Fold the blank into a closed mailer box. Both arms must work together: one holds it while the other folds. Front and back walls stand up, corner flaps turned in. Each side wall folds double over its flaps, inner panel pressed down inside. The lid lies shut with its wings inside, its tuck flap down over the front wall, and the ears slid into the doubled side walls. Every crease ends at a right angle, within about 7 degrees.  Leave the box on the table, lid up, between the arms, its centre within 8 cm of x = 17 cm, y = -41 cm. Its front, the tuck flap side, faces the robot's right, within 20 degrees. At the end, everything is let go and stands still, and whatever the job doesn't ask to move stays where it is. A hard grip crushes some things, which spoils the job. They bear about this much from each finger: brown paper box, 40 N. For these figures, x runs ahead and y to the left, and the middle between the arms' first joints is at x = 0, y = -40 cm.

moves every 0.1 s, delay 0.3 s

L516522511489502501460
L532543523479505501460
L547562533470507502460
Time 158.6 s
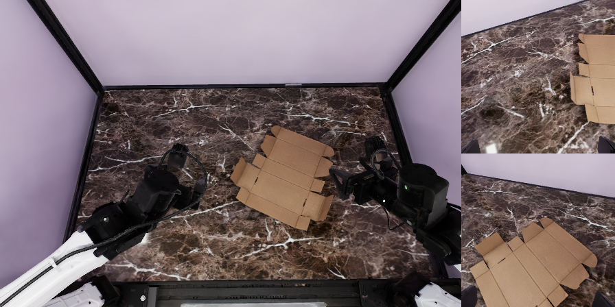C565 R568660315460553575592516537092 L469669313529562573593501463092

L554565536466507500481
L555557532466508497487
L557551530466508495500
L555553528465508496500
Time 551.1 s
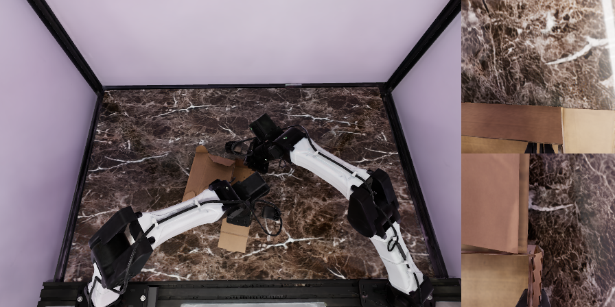C565 R509719342455589510524501597008 L510720300527596509479515403001

R503504497 L487469501
R504505497 L477469490
R504504497 L467473481
R504504497 L458484474
R504504497 L458492473
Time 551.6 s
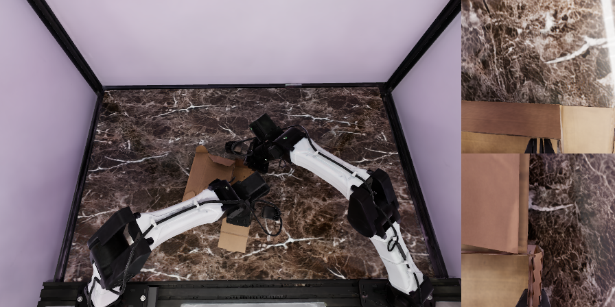C565 R509719342455589510524501597008 L509716300528595510480516403001

R504504497 L464498479
R503504497 L468502486503499497500
R503504497 L481506496503499497500
R504504497 L492510503503499497500
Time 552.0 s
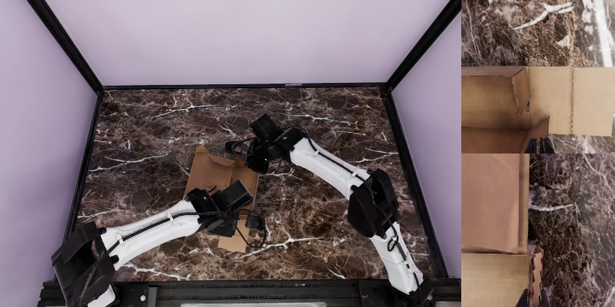C565 R509719342455589510524501597008 L494713290526596509479514403001

R504504497 L502512510503499496500
R503504497 L503516511503499497500
R504504497 L505514512
R503504497 L509512514
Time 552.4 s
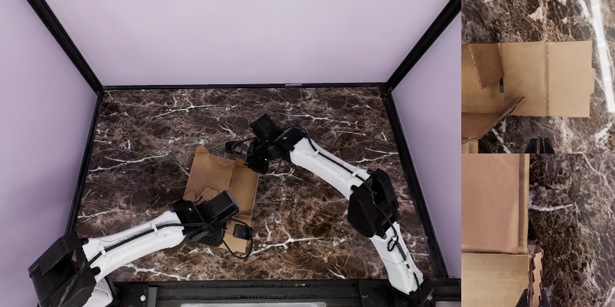C565 R509719342455589510524501597008 L490716287527596509479515403001

R503504497 L512509516
R503504497 L516504518
R504504497 L517498520503500497500
R504504497 L515496519503500497500
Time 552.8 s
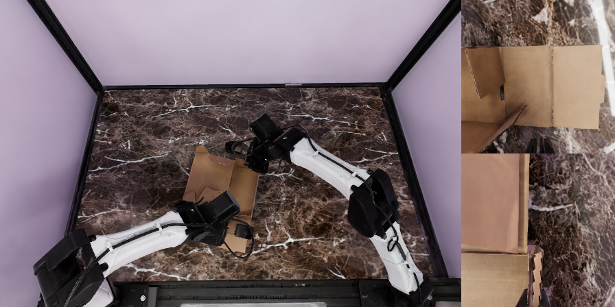C565 R509719342455589510524501597008 L491720288526596509479515403001

R504504497 L511497517502500498500
R503504497 L510498517
R503504497 L508499516
R504504497 L505500515
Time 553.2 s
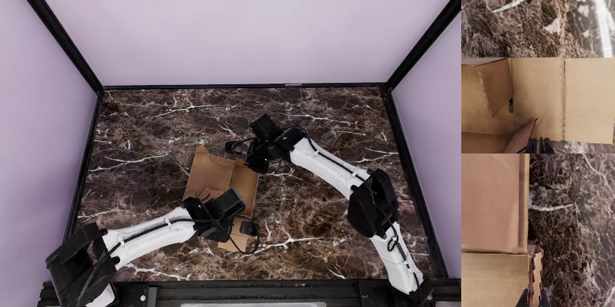C565 R509719342455589510524501597008 L495720290528596510479516403001

R504504497 L503500514
R504504497 L503500514
R504504497 L502500512
R504504497 L501500509
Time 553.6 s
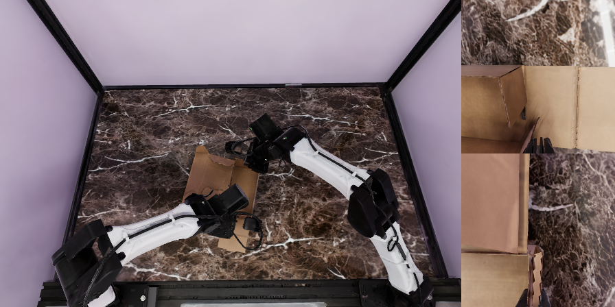C565 R509719342455589510524501597008 L497720293528595511480517404001

R503504497 L499499502
R504505497 L498498496
R504504497 L498497492
R503504497 L497496489
